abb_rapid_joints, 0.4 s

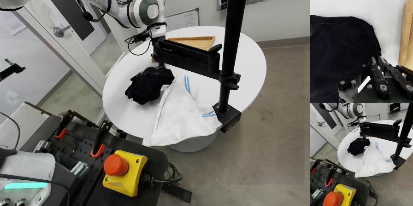R joints -6 75 -3 -61 6 121 94, 665 -85 22, -26 6 -96, 94 -23 -26, 10. Camera 132 -423 451, 47 47 -74, 37 -87 -32
MoveAbsJ [-5.8,74.8,-3.4,-61.2,5.8,121.0,94.2], vmax, fine, tool0;
g_MoveTo 10.3;

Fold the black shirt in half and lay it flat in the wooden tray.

MoveAbsJ [-4.1,57.8,-3.6,-91.4,6.0,150.4,92.0], vmax, fine, tool0;
g_MoveTo 0.2;
